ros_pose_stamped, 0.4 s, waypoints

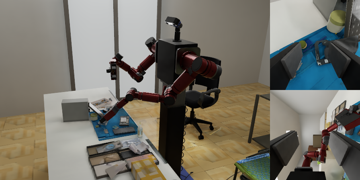R 473 -83 336, 21 98 0, 0 0 -100, 55. L 611 90 54, 60 -41 -69, -56 -83 0, 47. Camera 953 1673 862, -33 -88 -34, -94 35 0
right_pose: {position: {x: 0.4731, y: -0.0830, z: 0.3364}, orientation: {x: -0.704, y: 0.075, z: -0.076, w: 0.702}}
right_gripper: {position: 0.0555}
left_pose: {position: {x: 0.6114, y: 0.0897, z: 0.0544}, orientation: {x: 0.879, y: -0.268, z: 0.375, w: 0.117}}
left_gripper: {position: 0.0475}

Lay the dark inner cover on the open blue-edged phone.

right_pose: {position: {x: 0.4731, y: -0.0830, z: 0.3364}, orientation: {x: -0.705, y: 0.075, z: -0.076, w: 0.701}}
right_gripper: {position: 0.0561}
left_pose: {position: {x: 0.6082, y: 0.0817, z: 0.0564}, orientation: {x: 0.909, y: -0.200, z: 0.358, w: 0.077}}
left_gripper: {position: 0.0482}
